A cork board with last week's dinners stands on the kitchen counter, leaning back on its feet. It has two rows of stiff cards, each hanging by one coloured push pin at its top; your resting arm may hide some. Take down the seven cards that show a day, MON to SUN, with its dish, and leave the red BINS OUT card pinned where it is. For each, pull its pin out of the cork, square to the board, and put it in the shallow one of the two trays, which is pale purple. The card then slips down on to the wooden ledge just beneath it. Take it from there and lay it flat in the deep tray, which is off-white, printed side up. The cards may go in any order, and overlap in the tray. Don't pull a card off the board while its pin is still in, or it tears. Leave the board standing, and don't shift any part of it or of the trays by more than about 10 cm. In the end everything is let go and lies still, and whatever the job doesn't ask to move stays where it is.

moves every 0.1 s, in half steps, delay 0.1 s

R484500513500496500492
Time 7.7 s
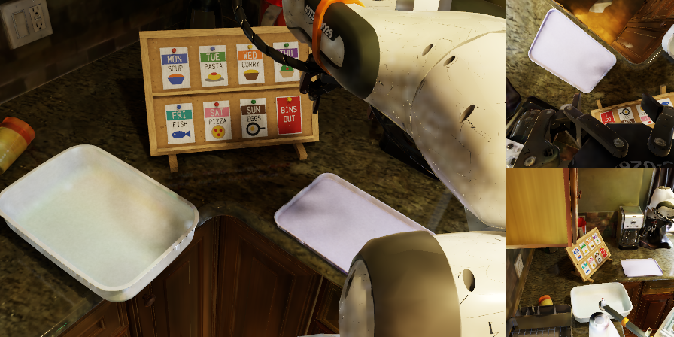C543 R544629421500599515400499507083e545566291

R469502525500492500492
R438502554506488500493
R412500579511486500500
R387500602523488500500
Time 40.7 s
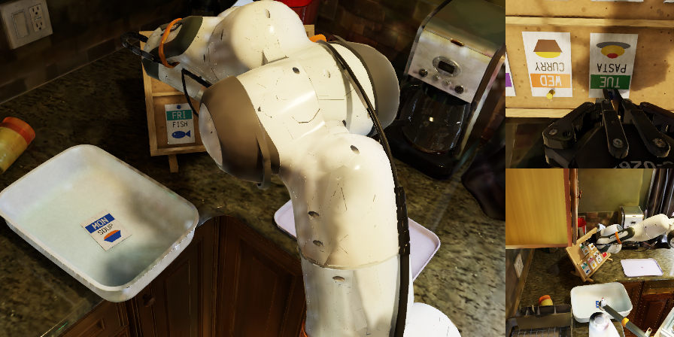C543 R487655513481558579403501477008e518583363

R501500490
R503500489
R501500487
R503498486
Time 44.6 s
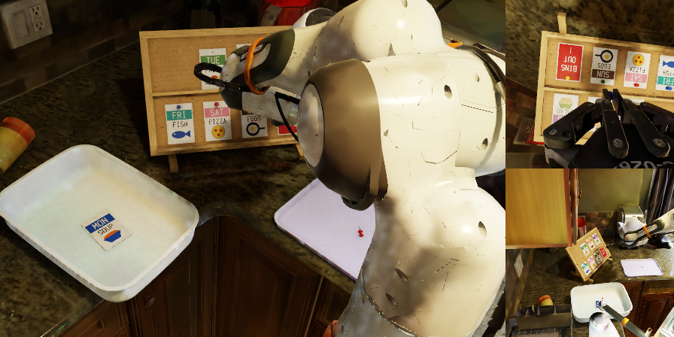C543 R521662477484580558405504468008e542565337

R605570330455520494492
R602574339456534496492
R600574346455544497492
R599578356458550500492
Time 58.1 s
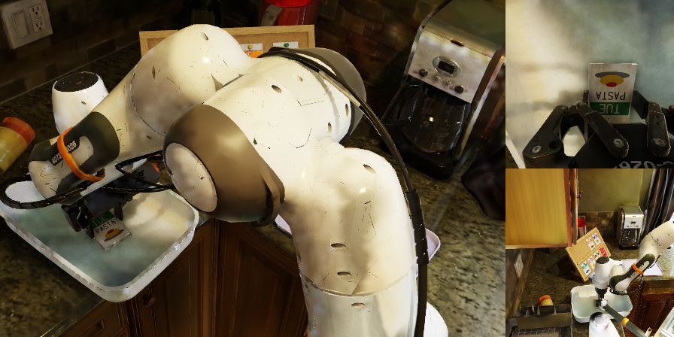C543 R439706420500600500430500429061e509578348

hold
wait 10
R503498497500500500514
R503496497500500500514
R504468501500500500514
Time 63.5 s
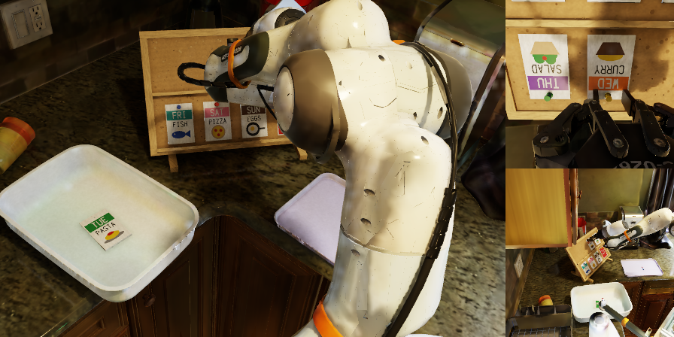C543 R507655518481558580403500477035e538581368

R499500496
R500500497
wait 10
R501500496500500500481
R501500496500500500481
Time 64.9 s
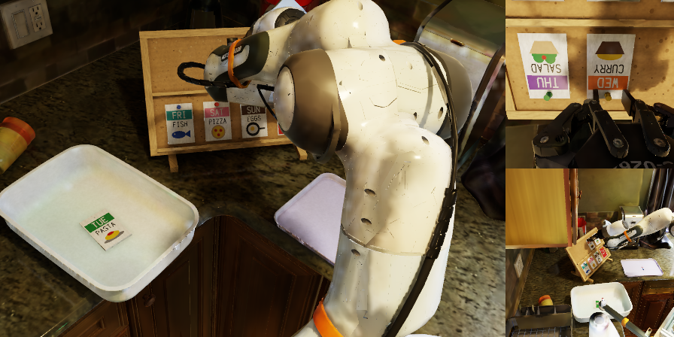C543 R507655518481558580403500477035e538581368

R500500497500500500467
R500500497500500500477
R500500497500500500486
R499500496500500500492
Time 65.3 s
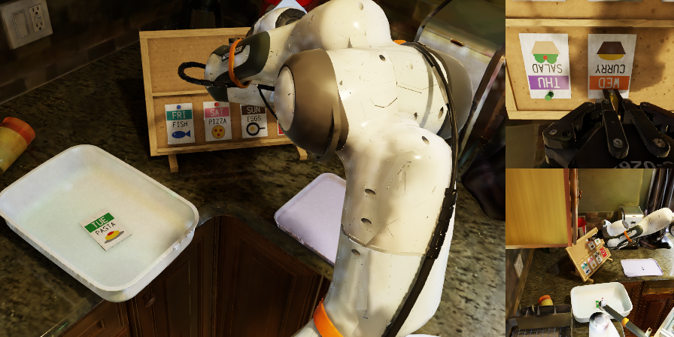C543 R508655518481558580403500477008e538581368

R501498493499496501492
R504496490499494504492
R504494487499494501492
R504494487
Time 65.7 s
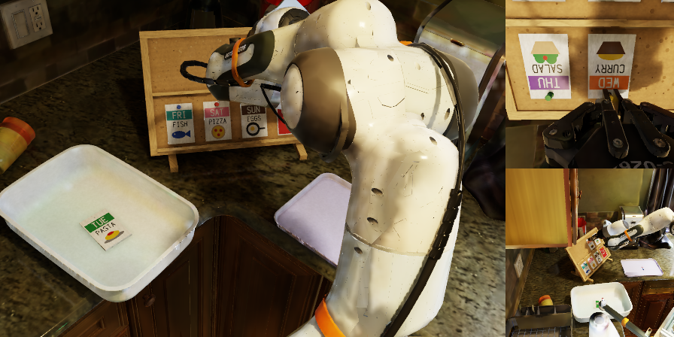C543 R508655518479557579403498476008e540581368

R506494486
R504494484
R506494483
R506496483
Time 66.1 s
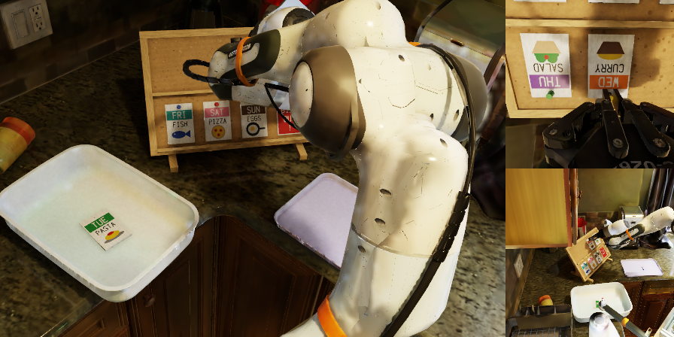C543 R508654517479557579403498475008e542581368

R507496484
R508496486
R508496489
R508498492
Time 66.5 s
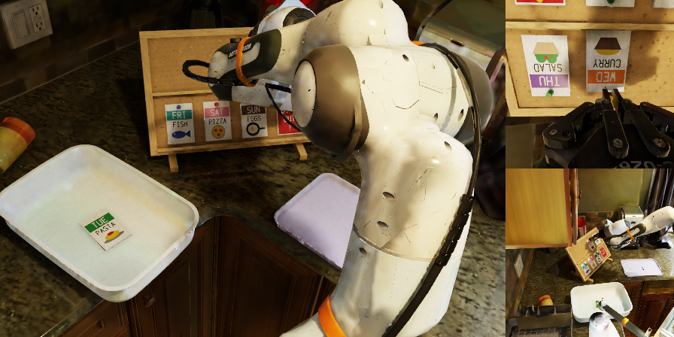C543 R508654515478558579403498475008e542579366

R508498494
R508500497
R507500499
R507500499
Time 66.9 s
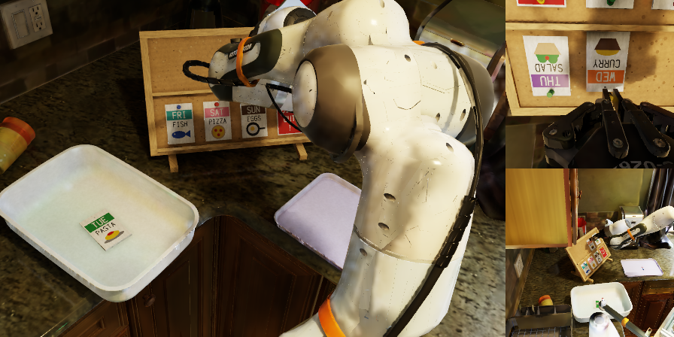C543 R508653514478558579403498475008e542579365

R504500499
hold
hold
hold
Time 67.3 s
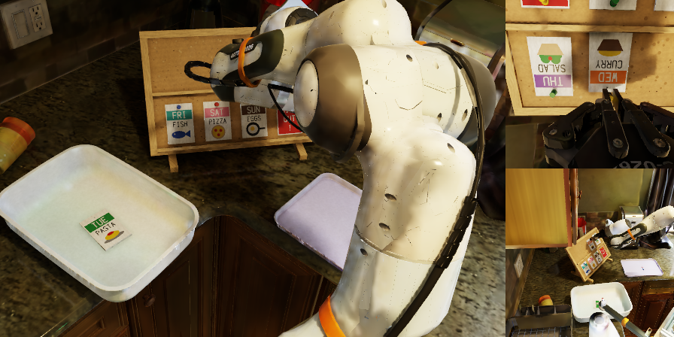C543 R509653514479558579403499475008e543578365

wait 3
R513492473
R525484446499502501492
R552492405490508499492
R578502374483512494492
R593524350469518492492
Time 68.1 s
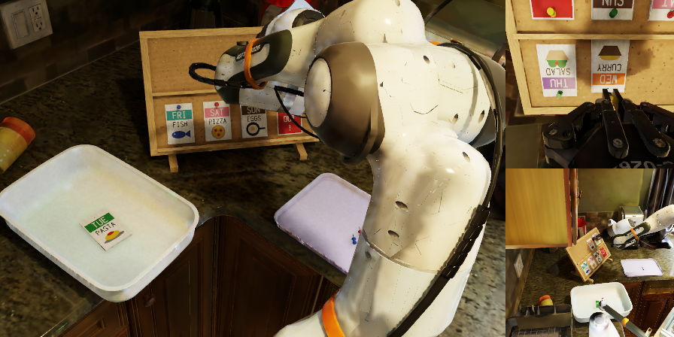C543 R513653508479559578403498476008e545575360

R603540337456522493492
R607552336450526496492
R609554340450528496492
R607562347449528497492
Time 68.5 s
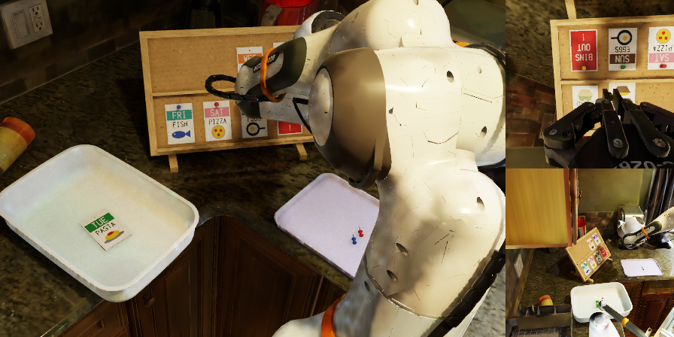C543 R528660487489575565401499484008e544567344

R606568354449528497492
R605574364451528499492
R602578373451528499492
R597586380452528500492
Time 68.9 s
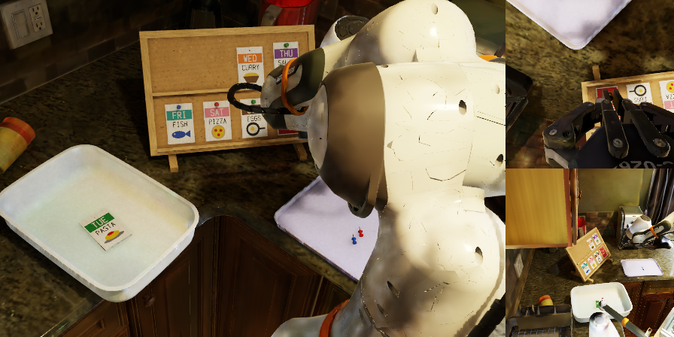C543 R544672464498590543400500497008e543564333

R596590387453528501492
R588594401466526503492
R579596415477526503492
R561594436489522503492
